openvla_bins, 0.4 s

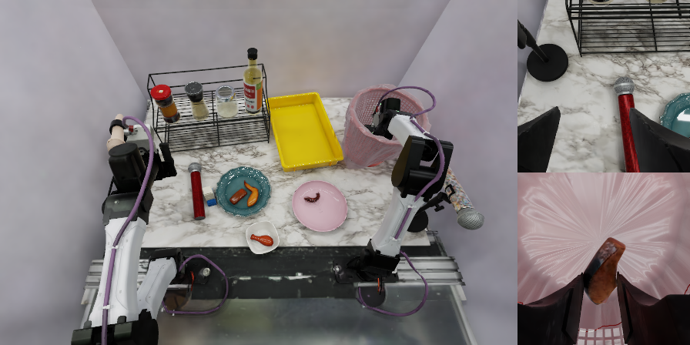R 443 -83 995, 8 19 98, 98 18 -11, 38. L -303 -35 736, -12 -56 82, 99 -12 7, 72. Camera 852, 0 -49 -87

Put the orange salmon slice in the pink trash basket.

128 128 128 129 128 128 0 128 128 128 128 128 128 212
